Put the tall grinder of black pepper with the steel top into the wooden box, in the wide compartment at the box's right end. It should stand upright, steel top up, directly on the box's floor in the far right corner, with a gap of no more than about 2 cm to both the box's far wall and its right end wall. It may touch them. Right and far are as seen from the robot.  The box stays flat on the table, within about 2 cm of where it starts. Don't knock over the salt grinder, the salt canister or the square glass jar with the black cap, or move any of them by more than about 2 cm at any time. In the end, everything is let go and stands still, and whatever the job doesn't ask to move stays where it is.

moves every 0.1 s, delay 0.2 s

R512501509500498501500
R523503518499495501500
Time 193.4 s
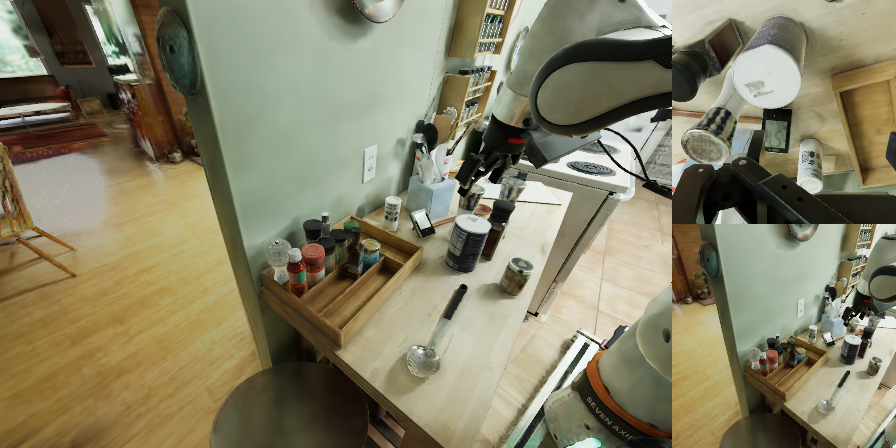C534 R577569386500596527412512455088e633494261

R527503522499494502500
R533504528499493501500
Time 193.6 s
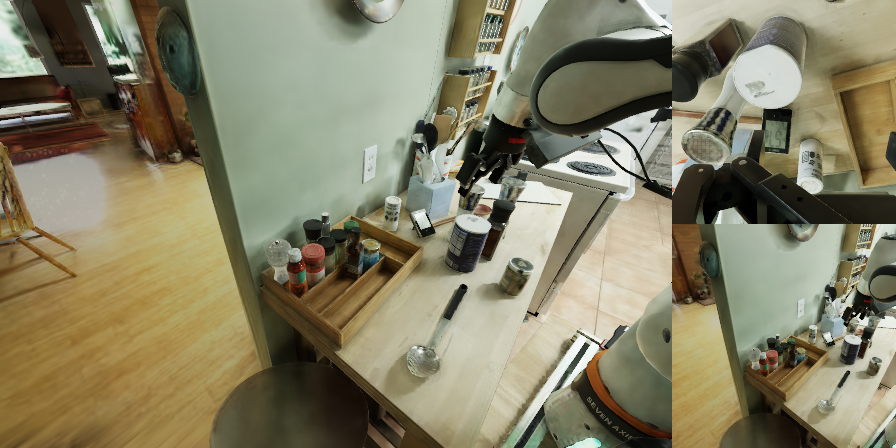C534 R578569386499596527412512454088e634494262

R536503531500492501500
R539503534500492501500
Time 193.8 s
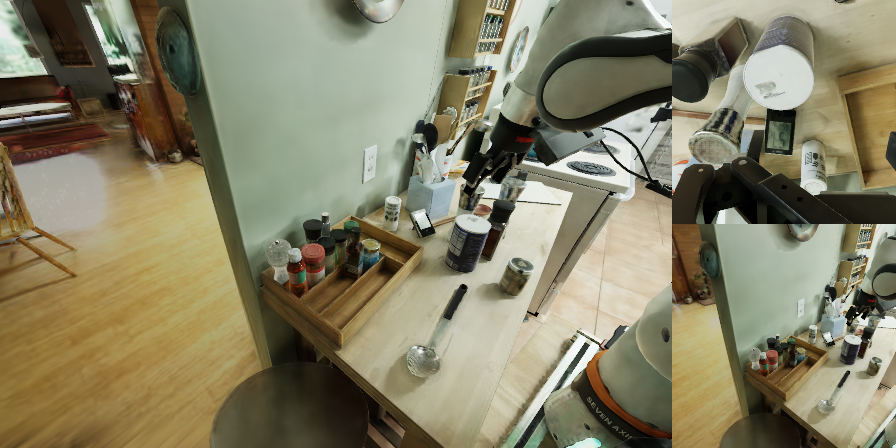C534 R582570389497597525413510452088e634493263

R540502536500492501500
R541502536500491501500
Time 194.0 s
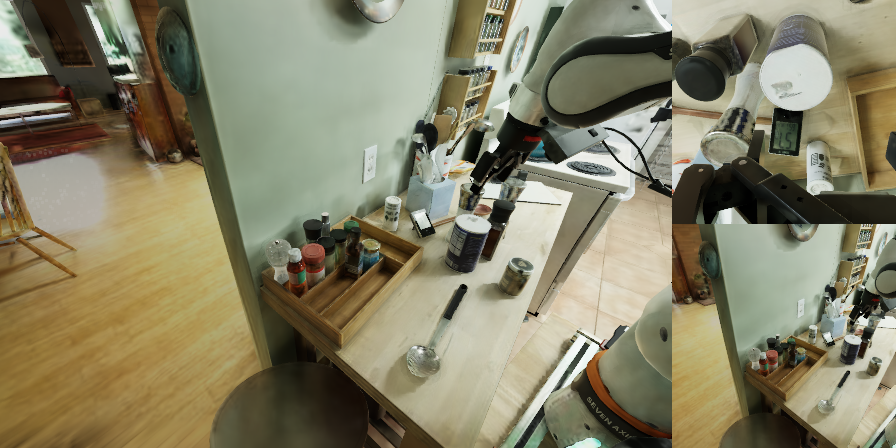C534 R587571392494597525415508448088e635492265

R541502536500491500500
R541503537500491500500
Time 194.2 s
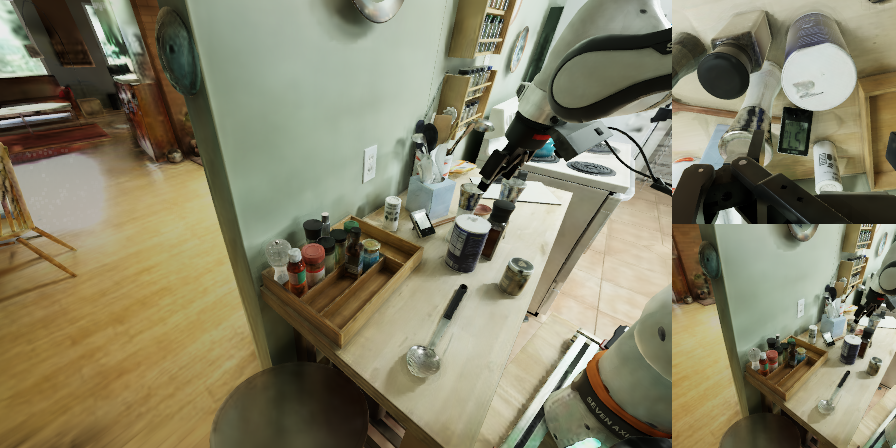C534 R593572397492597524417506445088e635491267

R541503537500491500500
R540503537499491500500
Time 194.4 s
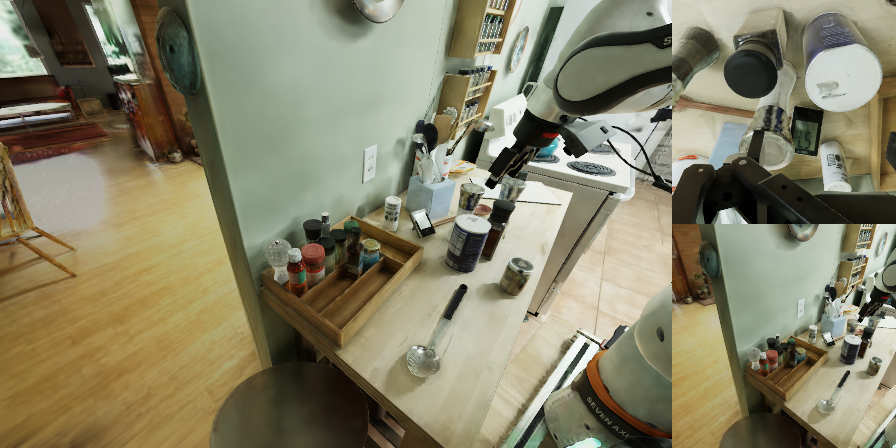C534 R599572401489597523419505442088e635490271

R538503538499491501500
R535503538499490501500
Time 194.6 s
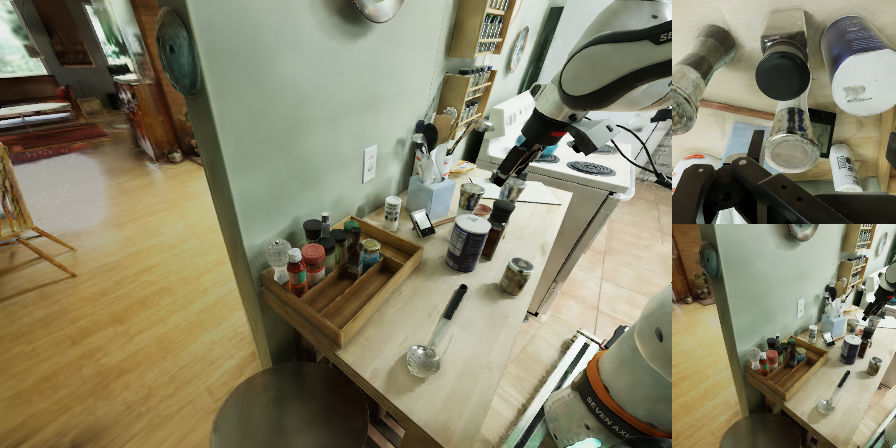C534 R606573406488597522421504439088e635488274

R534503538499490502500
R533504538499491502500
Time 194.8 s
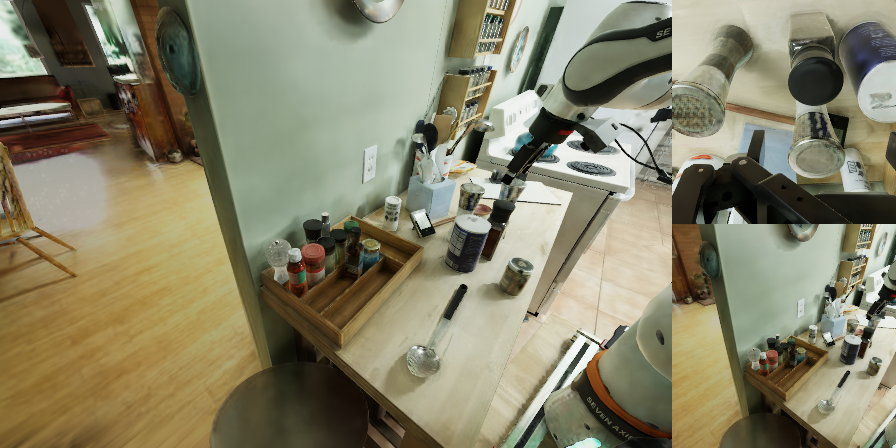C534 R612574410487597521424504435088e636487279

R532505537499491502500
R529505534499492502500
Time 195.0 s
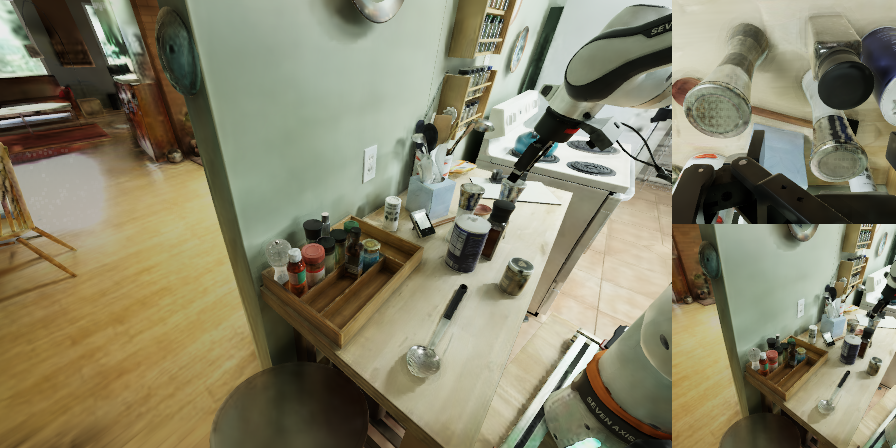C534 R618575415485597520427503432088e636486284

R523504529498493502500
R517506525499495501500
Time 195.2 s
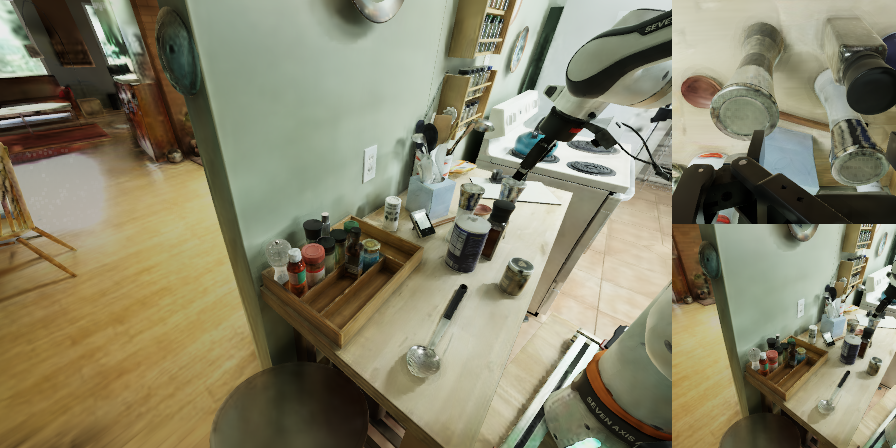C534 R623576419483597519429502429088e636485289

R512507520499496500500
R508508516499497500500
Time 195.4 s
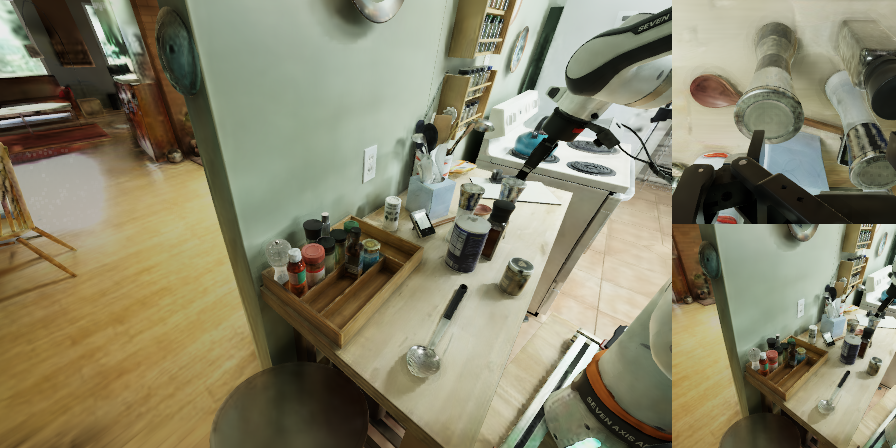C534 R627577423482596519431501427088e635484294

R506507514
R505505513
